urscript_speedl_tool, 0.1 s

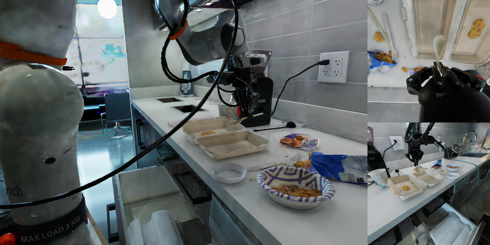R 226 181 811, 24 97 7, -34 2 94, 10. Camera 292, -1 24 97, 100 4 0

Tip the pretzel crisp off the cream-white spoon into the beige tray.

speedl(in_tool([0.030, -0.143, 0.005, -0.02, 0.42, -0.02]), a=5)
rq_move(255)
